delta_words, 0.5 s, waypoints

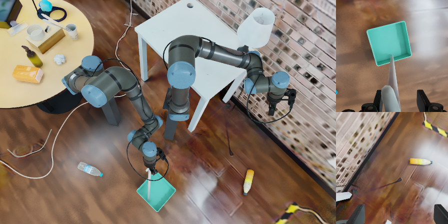R 665 1168 551, 33 94 -3, -28 7 -96, 88. L -13 1544 255, 5 98 -21, 55 -20 -81, 48. Camera 2200, 6 92 40, 100 -6 0

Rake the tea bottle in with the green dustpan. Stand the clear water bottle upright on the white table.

R left 66 down 16 near 31 tipaway 3 ccw 6 tipleft 3 L left 14 up 113 away 27 cw 1 close 1
